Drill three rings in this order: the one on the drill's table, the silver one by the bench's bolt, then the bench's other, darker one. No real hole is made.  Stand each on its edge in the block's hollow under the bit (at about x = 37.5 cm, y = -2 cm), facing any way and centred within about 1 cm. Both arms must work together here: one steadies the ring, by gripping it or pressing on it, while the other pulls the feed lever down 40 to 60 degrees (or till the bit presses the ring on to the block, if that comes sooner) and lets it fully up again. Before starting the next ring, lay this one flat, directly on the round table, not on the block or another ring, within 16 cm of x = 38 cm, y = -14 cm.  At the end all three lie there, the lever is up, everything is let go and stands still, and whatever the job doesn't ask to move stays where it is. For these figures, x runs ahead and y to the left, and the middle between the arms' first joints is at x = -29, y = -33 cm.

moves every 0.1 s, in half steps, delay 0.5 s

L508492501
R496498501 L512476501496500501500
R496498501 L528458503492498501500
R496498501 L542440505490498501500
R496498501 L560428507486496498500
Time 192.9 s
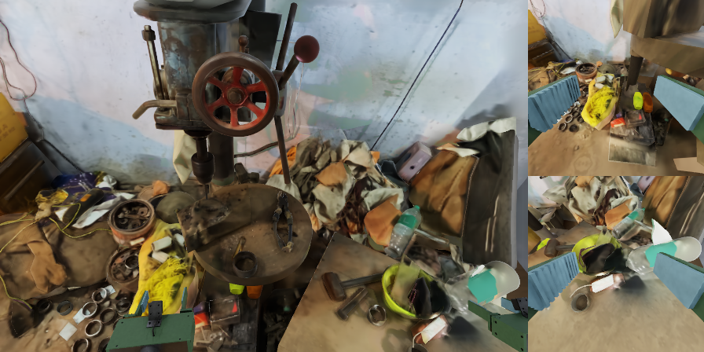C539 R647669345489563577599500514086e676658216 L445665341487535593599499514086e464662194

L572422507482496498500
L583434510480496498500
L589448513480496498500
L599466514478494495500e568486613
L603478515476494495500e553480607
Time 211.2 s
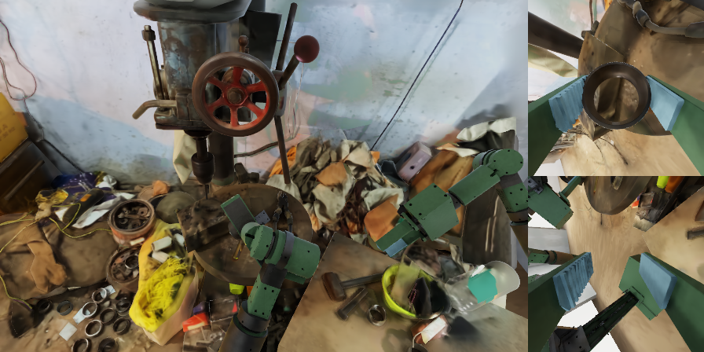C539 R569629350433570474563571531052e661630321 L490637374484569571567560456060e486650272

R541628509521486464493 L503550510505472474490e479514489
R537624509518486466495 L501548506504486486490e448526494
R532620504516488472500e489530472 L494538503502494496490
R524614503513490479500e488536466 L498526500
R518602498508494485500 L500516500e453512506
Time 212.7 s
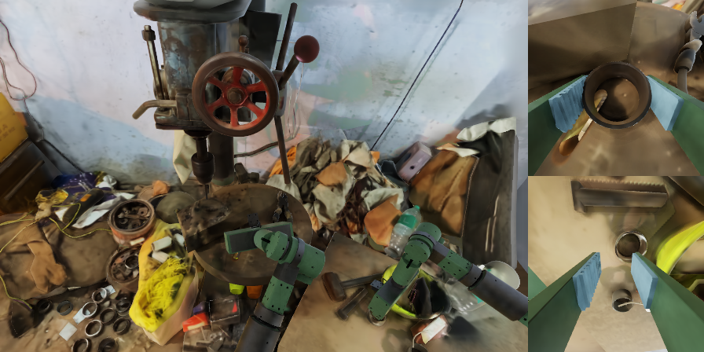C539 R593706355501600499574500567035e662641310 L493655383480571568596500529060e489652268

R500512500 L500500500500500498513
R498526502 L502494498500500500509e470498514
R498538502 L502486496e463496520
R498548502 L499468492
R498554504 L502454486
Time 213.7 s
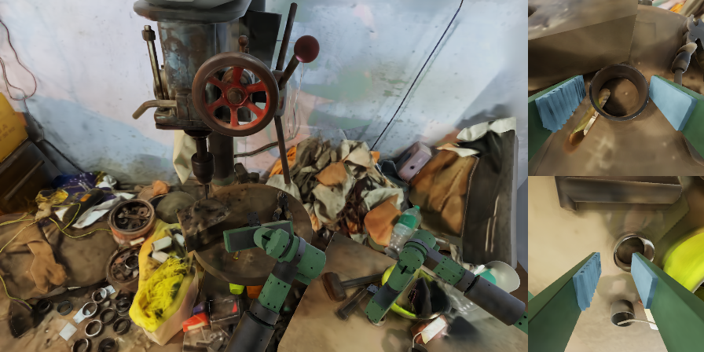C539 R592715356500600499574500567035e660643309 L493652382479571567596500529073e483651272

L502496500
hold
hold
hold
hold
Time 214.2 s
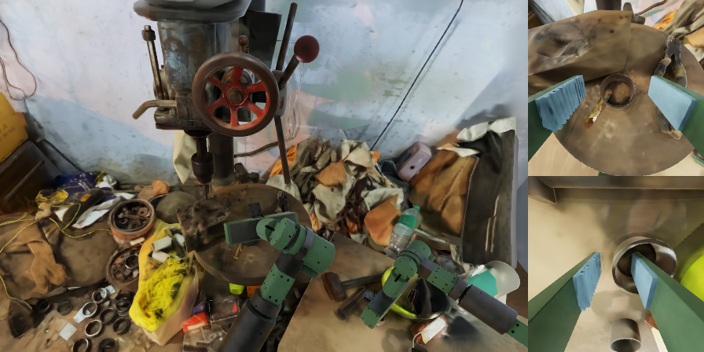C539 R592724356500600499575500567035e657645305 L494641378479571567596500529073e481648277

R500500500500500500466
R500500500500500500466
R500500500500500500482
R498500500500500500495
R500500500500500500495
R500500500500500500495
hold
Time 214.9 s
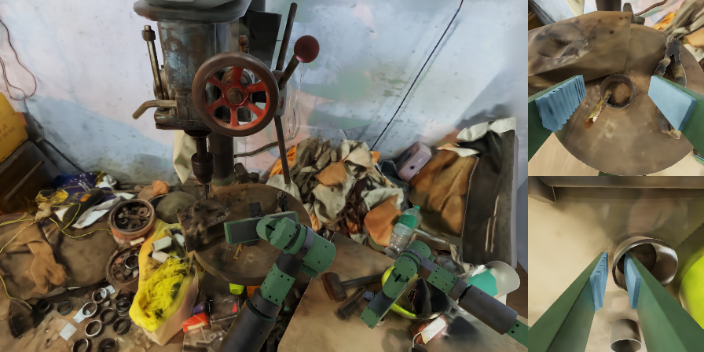C539 R592724356500600499575500567013e657645305 L494641378479571567596500529073e481648277

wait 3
R498492500 L503496494501508506500
R496484498 L505492489502518512500
R490468497 L509486475503540525500
R488452497 L517480464504558535500e413514489
R479434493496502503495 L520476452507572543505
R471424488489504507495 L523472446508582551505
R458412485480506514495 L521472444507584553505
R446406479471508521495 L521470444510584552500
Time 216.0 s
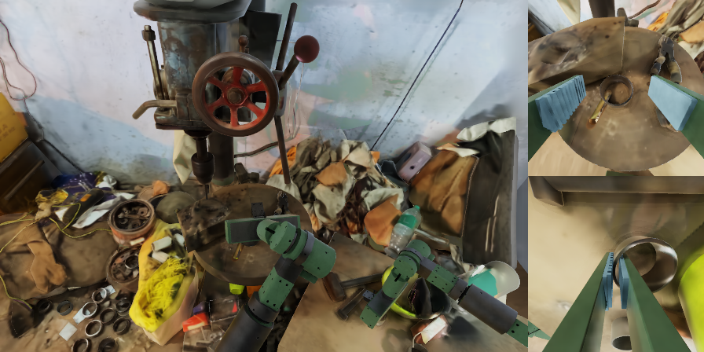C539 R591722356500600499574500567007e657645306 L495639377483569571598507518073e476648277

R436400476463512526495 L521470444510584552500e390458510
R431396471458512527495e443480517 L521470444508582551500e403446518
R429394471456512529495e440480515 L523470446514582550505
R427394469456512529495 L521472448520582549505
R429392471456512529495 L521476448529580544500e411450485
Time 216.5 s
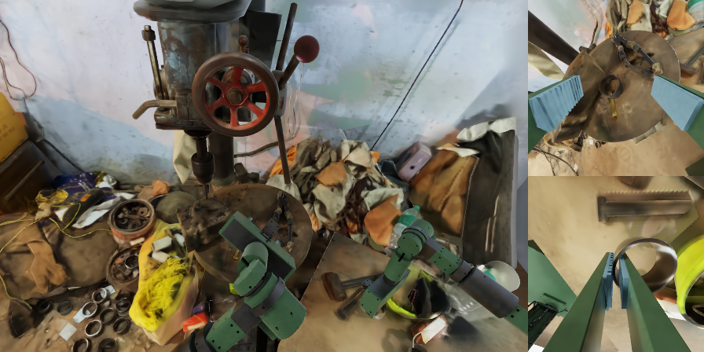C539 R583703353492599488576514563007e654641310 L502632363510562578574548453080e448647276

R429392471456512529495 L522478450535580539500e417460467
R429394471456514529495 L522484450540580535500
R429394471456512529495 L520484452544582534500
R431394471456512529495 L520484452544582534500e423432472
R429392471458512529495 L518484452544580532500e443430489
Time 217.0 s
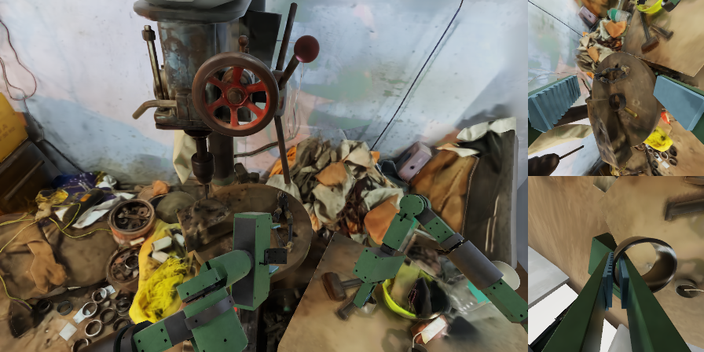C539 R565675345465582454574554540007e641636315 L509624348539562568493576435085e419631278

R431392471458512529495 L522484452543578530500
R431392471456512529495 L520486456542576532500
R439406474460512527495 L526492467535564527500e508468535
R446418477467510524495 L533502478526550521500e537512541
R464444483476506515495 L546520490515530512500
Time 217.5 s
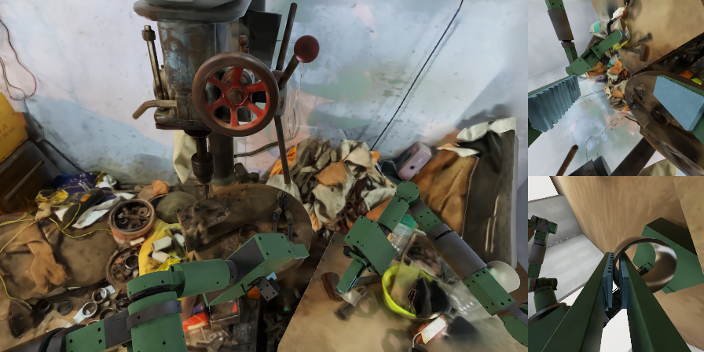C539 R547647338441545433558581504007e629632315 L516619334567555549436577500085e399617272

R477466489485504510495 L550528504507514505500
R491484495493502505495 L545532510502506500500e562570518
R498494498 L541532511e566582506
Re513500508 L532526506
Re515500508 L520514504
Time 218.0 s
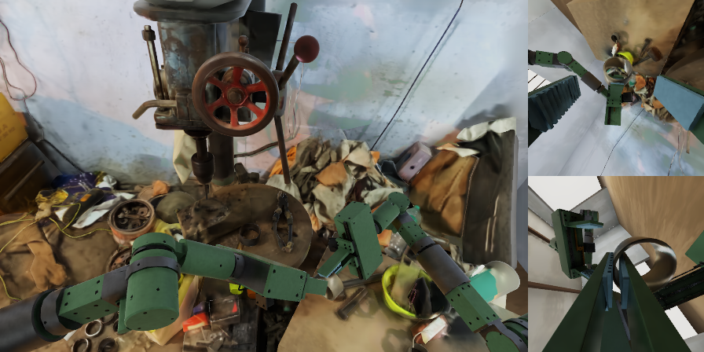C539 R531623331428506431537588469007e618634307 L523618325575561525439552560085e397607278

L508506503e522526499
Le517522496
hold
hold
hold
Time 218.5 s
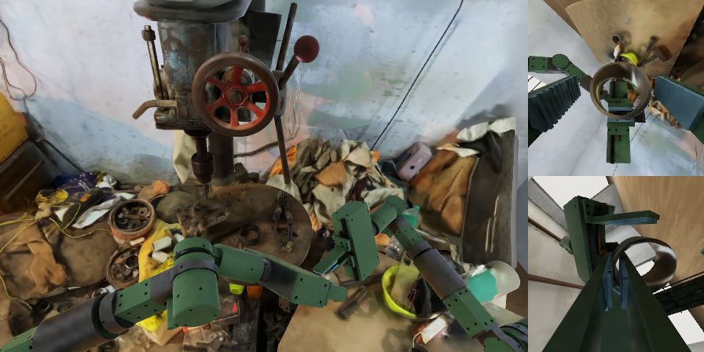C539 R529620330427500432533587464007e616635306 L533625327576561522441550564085e409619282

hold
hold
hold
L496500500500500500483
L490502499500500500483
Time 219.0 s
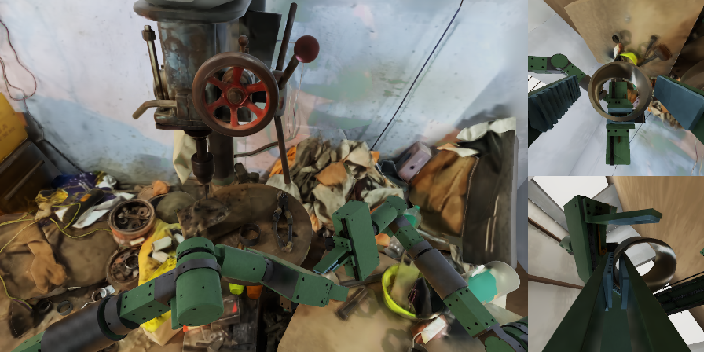C539 R529620330427500432534587464007e617635306 L534626328576561522441550564086e412622282

L494502499500500500460e505514493
L498500500500500500460e509514495
L500500498500500500460
L500500498500500500460
L500502498500500500460
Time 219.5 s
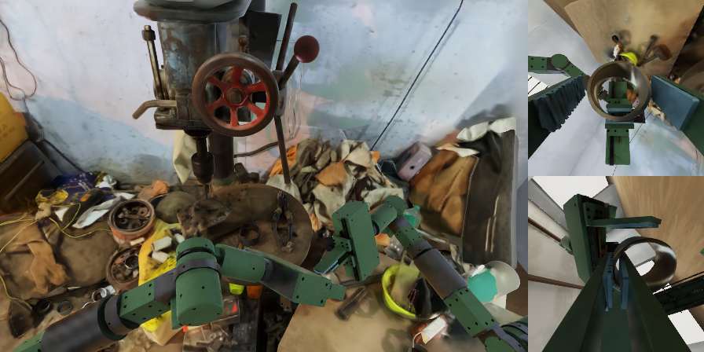C539 R529620330427500432534587464007e617635306 L533626328576561523441550564073e412622282

hold
hold
hold
hold
R500500500500500500527
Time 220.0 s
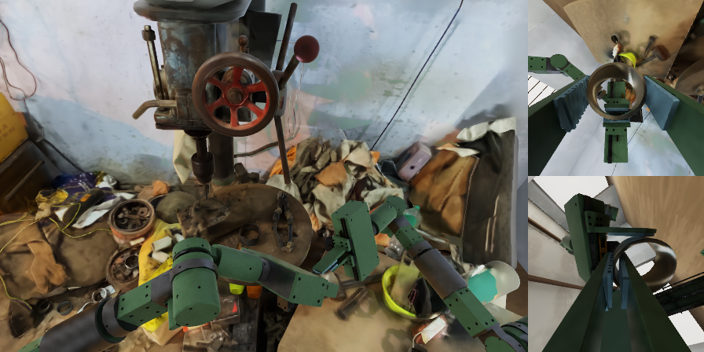C539 R529620330427500432534587464007e617635306 L532626328576561523441550563055e412623281

R500500502500500500527
R509502509500500500515
R520500517 Le514516498
R533488528500504502500 L498500502e519520496
R540476537501506504500 L498500502500498502490
R542446535501514508511 L484500514501492506490
R540418531501522510511 L471500525503486508490
R535396525500528514515 L453502540506478513490
R530378520502534518512 L437504553510472517490e504504500
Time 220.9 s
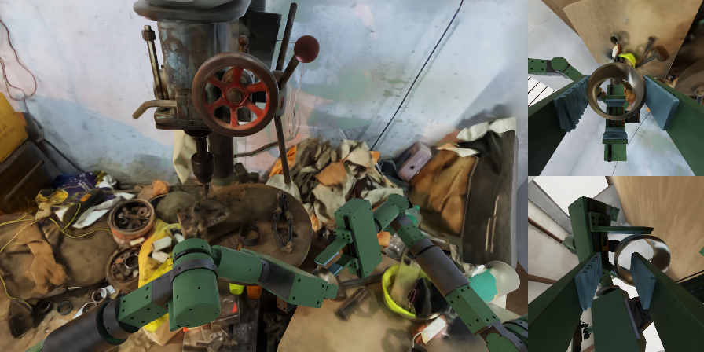C539 R532619333426500432533587464033e618635307 L532627328576562523441550563055e413625280

R520376521502534518512 L428504560509466521490e510504503
R509378525502532518508 L422504563509462523490
R488380531502532518500 L419504564509464523490
R471384535500532516500 L421504565509464521490
R461388539500530516500 L420508562509464521490e523512509
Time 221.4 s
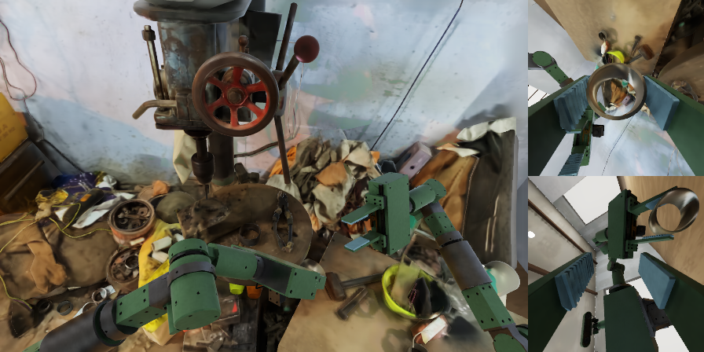C539 R542599341415493447518590460053e622637307 L525627334567566534429542556055e413624281

R457390541502528516500e472472515 L420510561507466521490e528518505
R455388541502528516500e474468517 L422516559508468519490
R455388541502530514500 L420522557508470517490
R459402535500526512500 L423524555506472515490
R466414530500522512500 L427524551504476513490e515522492
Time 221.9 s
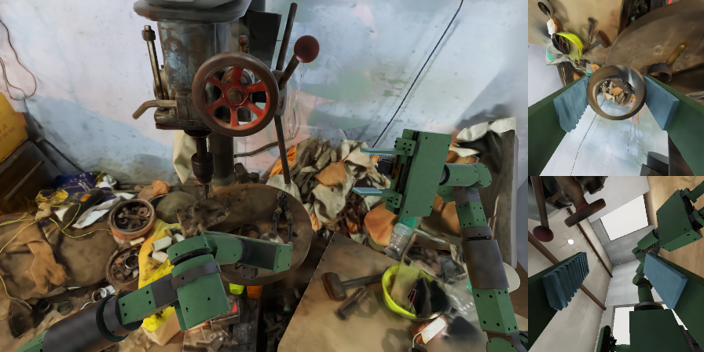C539 R540567349406479475491591459063e617636305 L504628351537573558408521532055e413622283

R475440521501514508500e498480518 L442520543503482510490e517524492
R484462512501508506500e513488522 L457518535499486506490
R495486509 L473510523500494502490
R498496502 L484504514
L491504505
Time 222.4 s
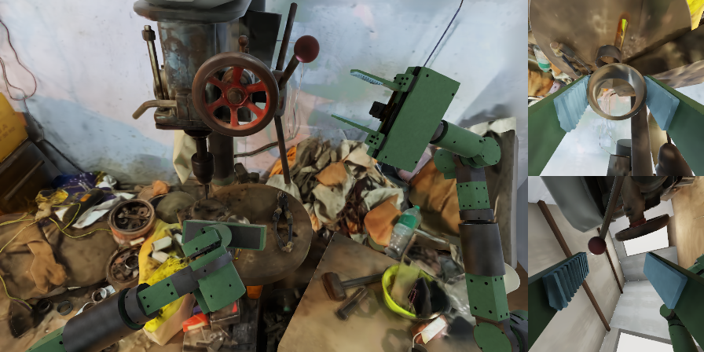C539 R529539360406466500469588465063e609628308 L484633367508571570400504507055e416624284

Re513500508 L496504498e514512500
Re513500508 L499502496e514514498
L498502498
L496504498
L496504498
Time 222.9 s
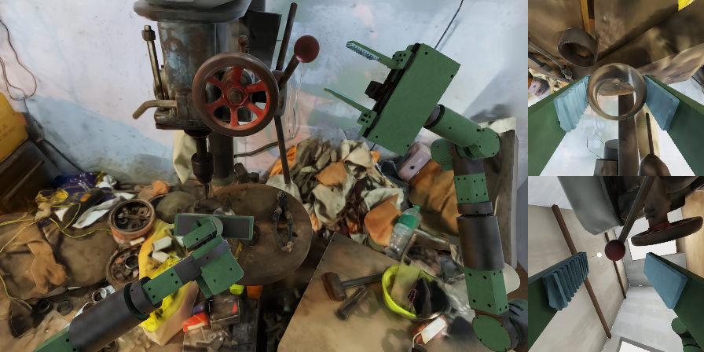C539 R526532362407462504463587467063e609625310 L477636374500570571400500500055e417626283

L498504498
hold
hold
hold
hold
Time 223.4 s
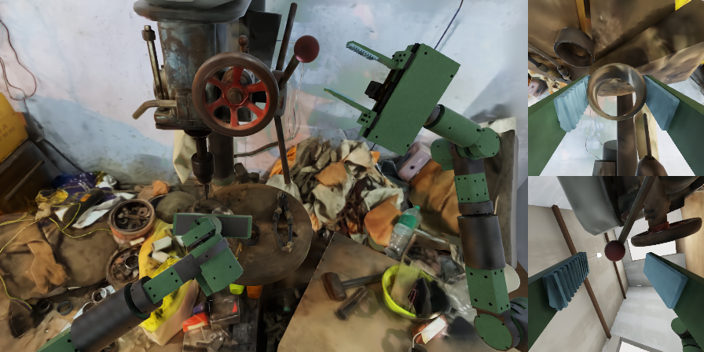C539 R526532363407463505463587467063e610626311 L476636374500571571400500499055e417626282

R494498501 L497500508
R490496501 L496500514
R480492500 L492500529
R470488500e502486514 L489500543
R458482501e500480518 L484500544498498500490
R453480504 L481502540
R460482501500500498494 L476504529
R464484499500500498494 L471506521
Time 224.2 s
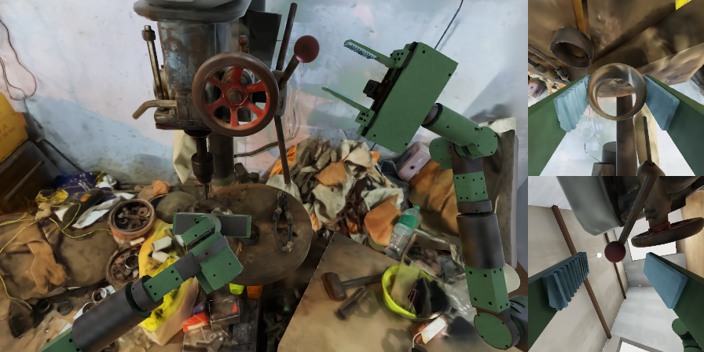C539 R525532363407463505463587467063e609625312 L475637376500571570400500500055e418627283

R476488501 L468508510
R484492498e507492511 L471510502
R492496499500500500471e515498512 L478510499
R498500502500502500471 L484512500
R500500500500500500486 L492514499
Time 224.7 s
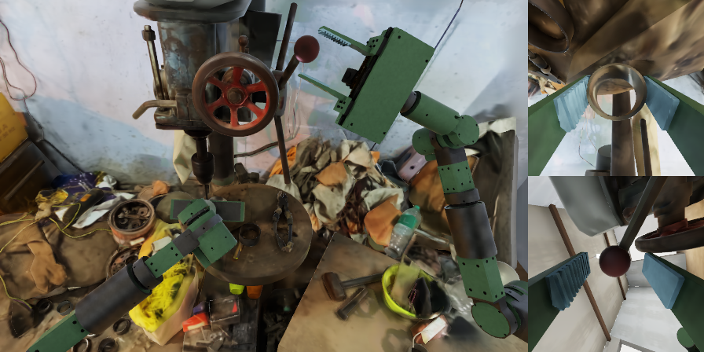C539 R514528364407463505464587467060e607620314 L470638386499572570400500499055e417624285

R500500500502500500493 L498514500
R500500500500500500493 L500512500
R500502500500500500493e515502508 L500506500
Re513500508 L502504498
hold
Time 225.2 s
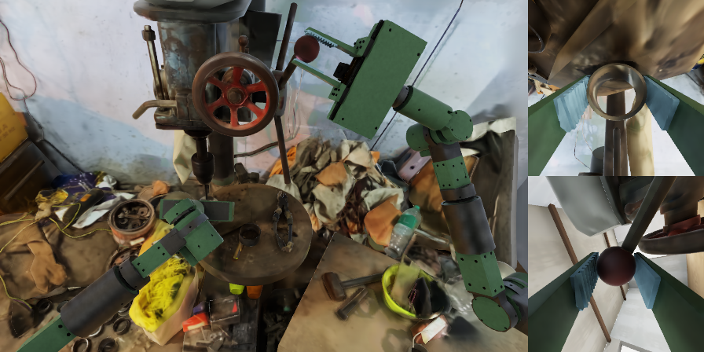C539 R511526363407463505464587467037e608618316 L465639387499571570400500499055e414624282

hold
hold
hold
R501506494506500501490
R501512490510500501490
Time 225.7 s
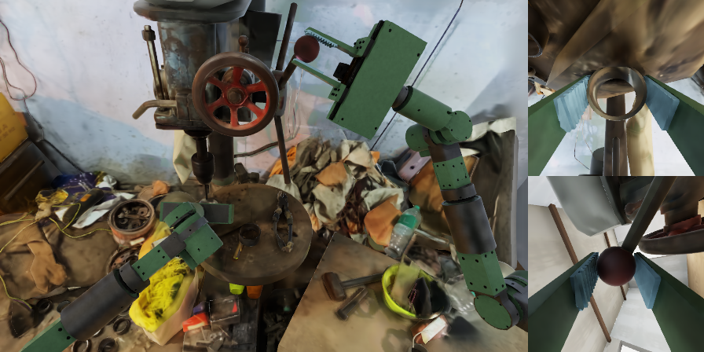C539 R511526363407463505463587467037e609618317 L465641387499571570400500499055e414624281

R500528480520500500490
R500542470530500502490
R500558466538500501490
R501570464544500500490e519538480
R500580468548502500490
R500586472550502500490
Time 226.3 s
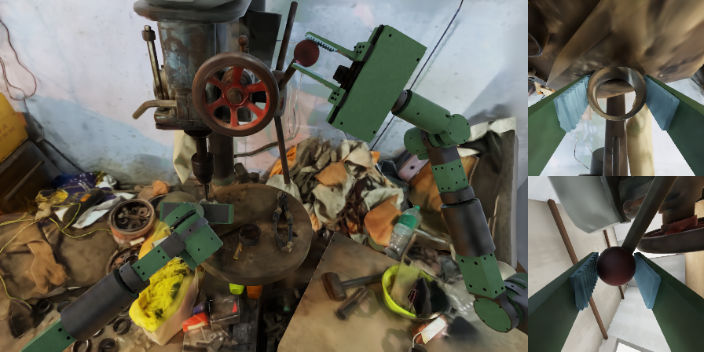C539 R511528362407462503463589472037e609620316 L465641387499571570400500499055e414624281

R500586482548500502490
R501584490546500502490
R500572496540500499490
R500562502532500500490
R500544504522500501490
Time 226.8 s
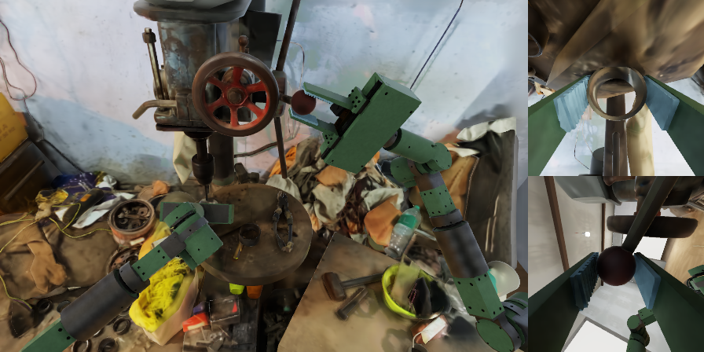C539 R511544352408463488462592508037e612628311 L465641387499571570400500499055e414624281

R500526504514500500490
R500512504e511498507
R500504502
hold
hold
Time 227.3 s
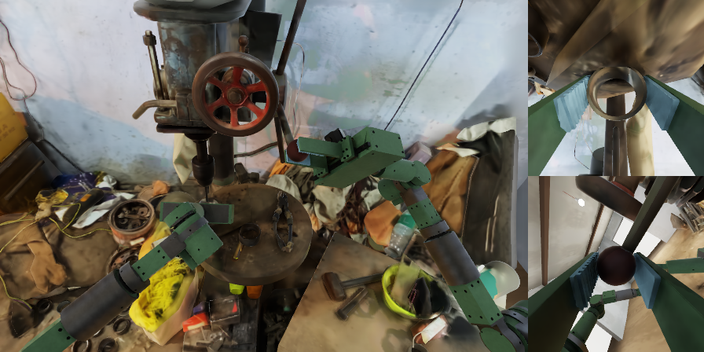C539 R511563350408470475461582542037e614631309 L465641387499571570400500499055e414624281

hold
R500490502492502499490
R500480500484502498490
R498456500472500499490
R498434502460500499490
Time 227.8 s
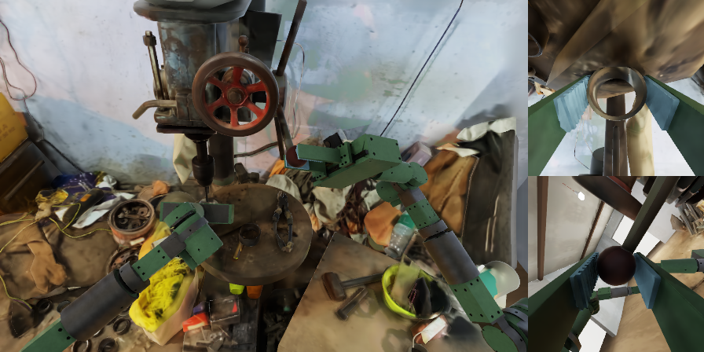C539 R511565350408471473461580546037e616631310 L465641387499571570400500499055e414624281

R499414510450500500490
R500406518444500499490
R498404530442500499490
R499408538444500499490
R499420542450500500490
R499434542456502499490
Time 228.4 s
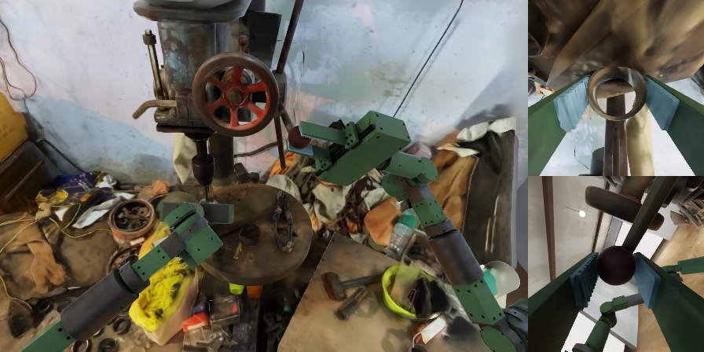C539 R511553350408466481462589525037e614630310 L465641387499571570400500499055e414624281

R500456530470500498529
R500474520484500500529
R499488510492500501516
R500496502
hold
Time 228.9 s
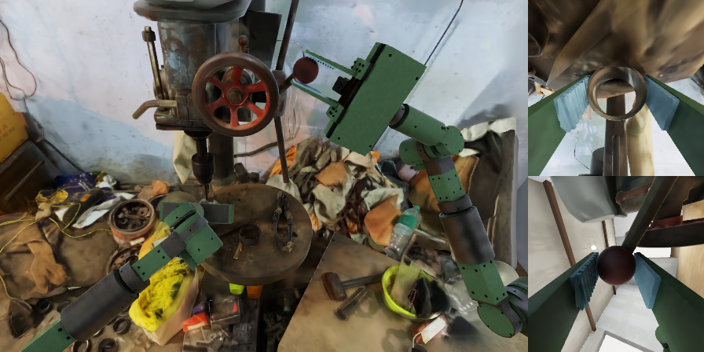C539 R511530360408462500463590478037e612622316 L465641387499571570400500499055e414624281

hold
R508502497 L500498500
R516506498 L502494500
R534516498 L508490501
R551524496 L512486501
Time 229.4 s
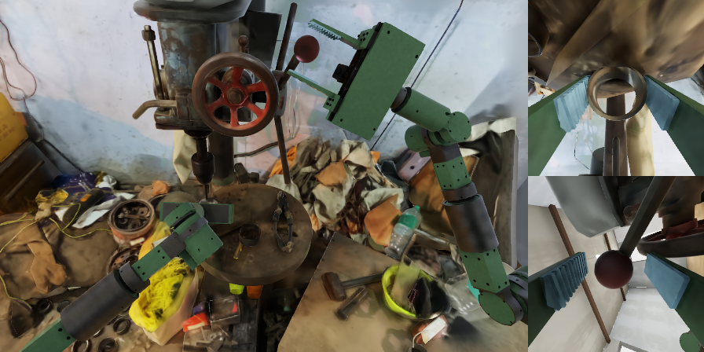C539 R511527364407463505463587468066e613618319 L465641387499571570400500499055e414624281

R566544490505496493500 L520482499
R571560483510492487500 L529480496
R572582475517488480500 L534480482
R567598464522486472500e561530498 L536482468
R567606460524484469500e561524498 L530486453500496496490
R566610456526482469500 L525486445501492492490
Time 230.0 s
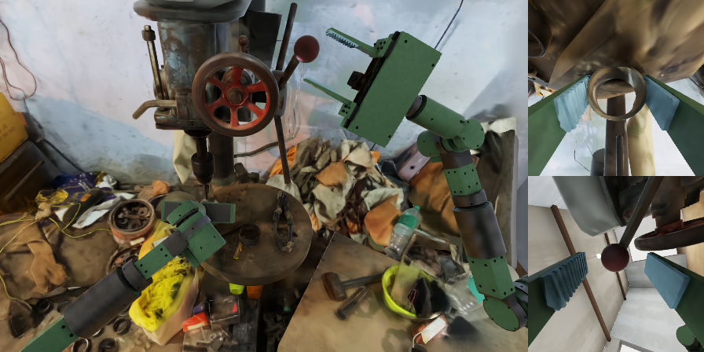C539 R519530363407464504464588468066e618622318 L466640387499572569400500498055e415624282

R566614456526480467500 L519492448503474476490
R564614454526480467500 L516494454505458462490
R566612458526480467500 L510498465505440446490
R568614458526480467500 L509498475506428434490
R569614464526482467500e545510494 L509500479507422428490
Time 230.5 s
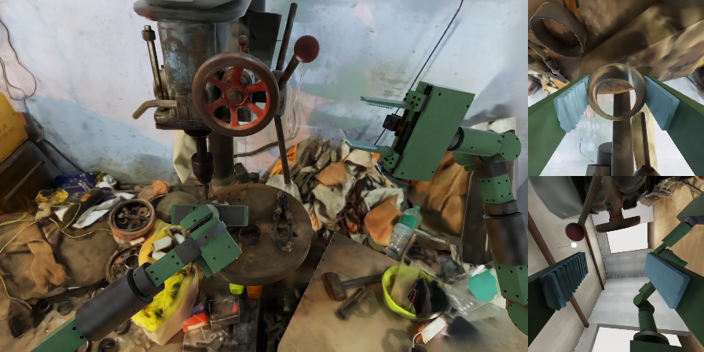C539 R537554353402486487489598482066e635629319 L474635379499572570400502496055e420626284

R568616470526482467500e539510491 L508502481507420426490
R567616476526482467493 L508504483507420426490e614548476
R571618483526482467493 L506506487509420427490e614538474
R570618485526480467492 L501508492513420429490
R571618483524480467494 L500512496513420427490
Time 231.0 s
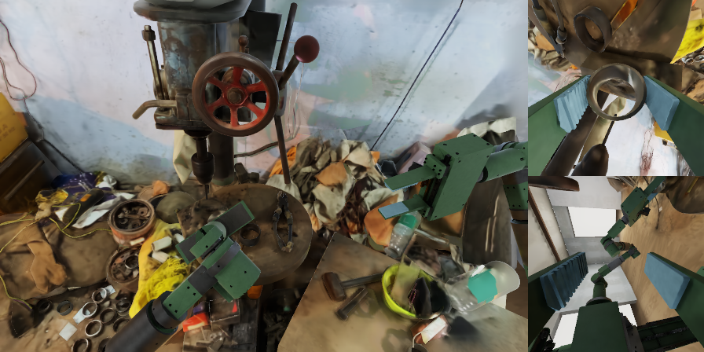C539 R555584341407522470520598508066e653631320 L477634369494570571427545449055e437641279

R571618483524482467493e540512483 L498514500515422427490
R572618485526482467494e543512479 L498516504517420428490
R570616485526482467492 L496518503515420427490e581498478
R572616485526482467494 L496516503515422429490e562492486
R573618483526480467493 L493522505516430437490
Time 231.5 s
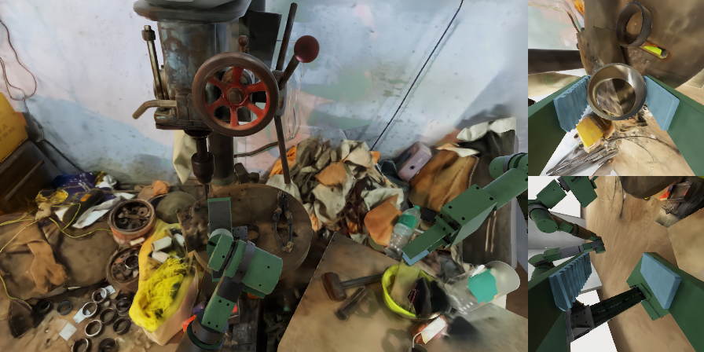C539 R573615335425556464544582537056e666633317 L477634366488569571522572434055e467652272

R573618483526480467494 L497532508515436441490
R570618485526482467492 L497544506510450455490e517504478
R570618485526482467494 L499550506508464467490e480516479
R564616486524482471494 L495550505504478480490
R558614489522484472495 L500546504503488488490
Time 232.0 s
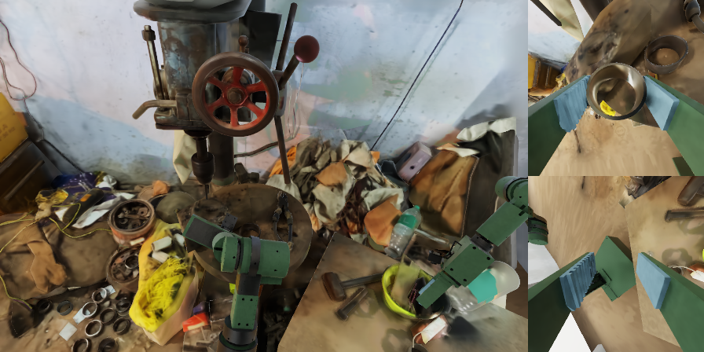C539 R591646331453583471555553564045e678635312 L475639367481570569593535490055e492653265

R545612492517488476500 L500532504503494494490e453520486
R533610494515490480500 L500524500e432522494
R523598497512492485500 L496514500
R516586498507492489500 L500508500
R510558499505494493500 Le455508506
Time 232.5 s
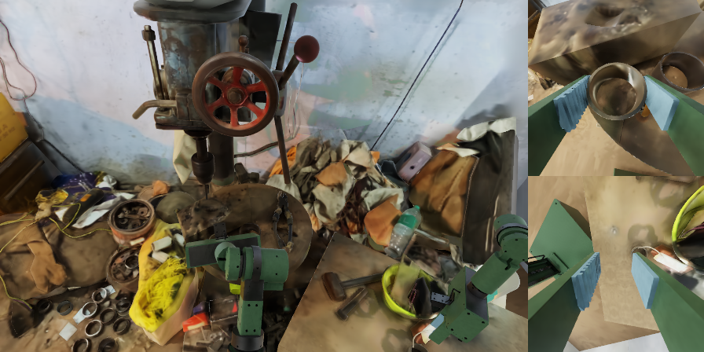C539 R609677328484598488553519582035e690638303 L474650369479571568596502528055e498654258

R506536499502498496500 Le444508509
R502518498e492514483
R500504498e492512487
hold
hold
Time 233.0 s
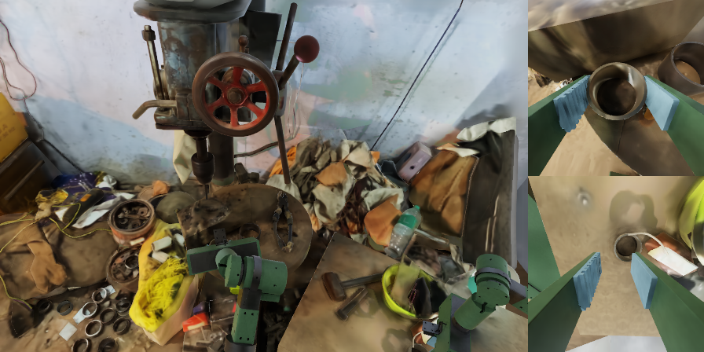C539 R617703327499600498548502588034e693642296 L474655369479570568596499530055e490657256

hold
R500506500 L500500500500500500514
R500514500 L500500500500500500513
R498526500 L500492498500500500508e473500509
R496536498 L500486496e468498514
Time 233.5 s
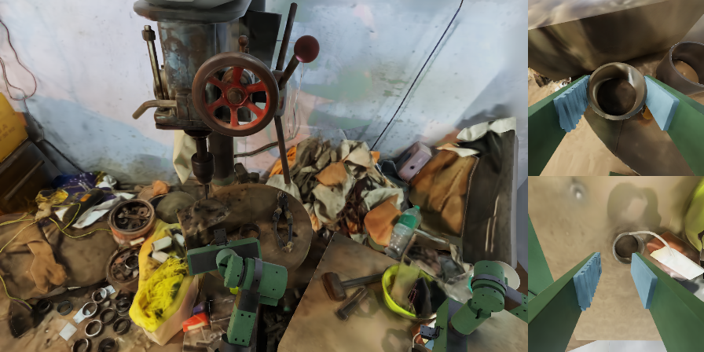C539 R617706327500600499547500588034e692644294 L474655369479570568596499529055e484658257

R497546496e487522474 L501468492
R496554498500498498500e484524470 L504454486
R495550495 L506446485
R496542498 L506444483e490486535
R498530498 L505458489e480488530
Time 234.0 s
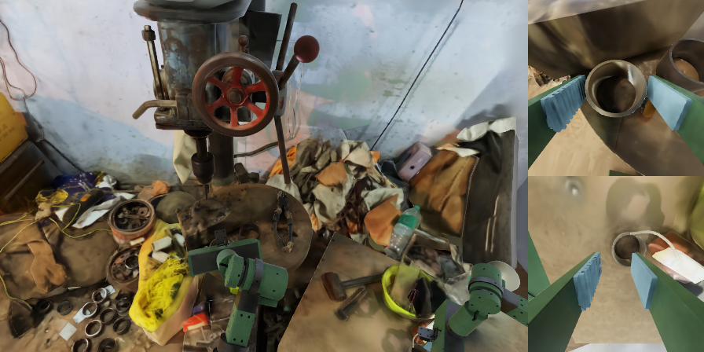C539 R617710327500600499547500588034e692645292 L474655369479571567596500530068e481658258

R498518498 L501472492
R498508498e494510485 L500486496
Re496508487 L500496500
hold
hold
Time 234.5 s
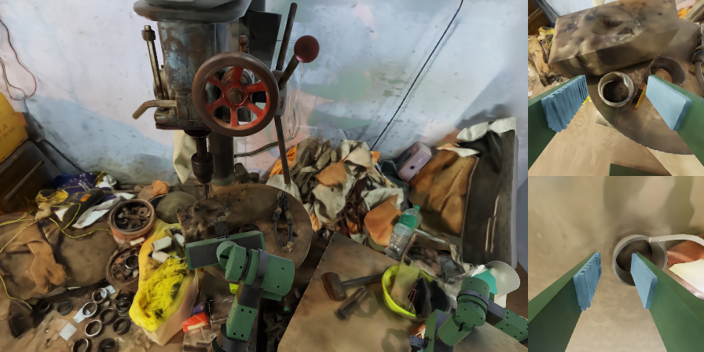C539 R616722327501600500547500588034e689649288 L476642365480571568596500529068e480656264

hold
R500500500500500500466
R500500500500500500466
R500500500500500500483
R500500500502500500495
